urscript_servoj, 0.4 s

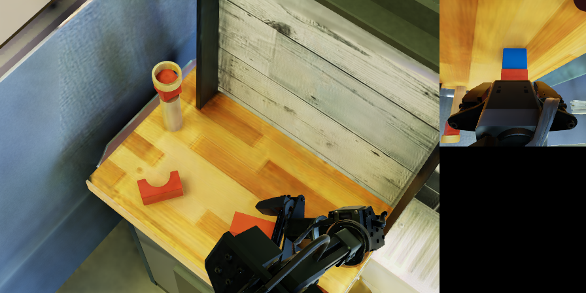R joints -8 42 7 45 76 34, 319 61 51, -27 71 -65, -93 -37 -2, 51. Camera 75 -68 843, 35 28 -89, 64 -77 0
servoj([-0.1391, 0.7335, 0.1186, 0.7797, 1.3321, 0.5850])
rq_move(3)

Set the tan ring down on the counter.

servoj([-0.0348, 0.3385, 0.3303, 0.6890, 1.2622, 0.5899])
rq_move(0)
